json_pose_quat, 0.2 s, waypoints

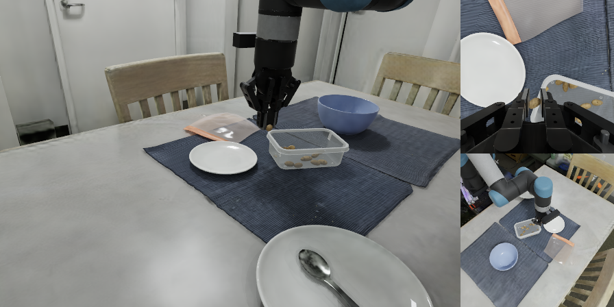R 628 55 90, 0 0 -100, -20 -98 0, 15. Camera 240 514 319, 65 -61 -46, -66 -75 5
{"arm": {"position": [0.628, 0.055, 0.090], "rotation": [0.001, -0.995, 0.101, 0.000], "gripper": 0.015}}

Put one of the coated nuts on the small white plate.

{"arm": {"position": [0.661, 0.149, 0.038], "rotation": [0.001, -0.983, 0.182, 0.000], "gripper": 0.000}}
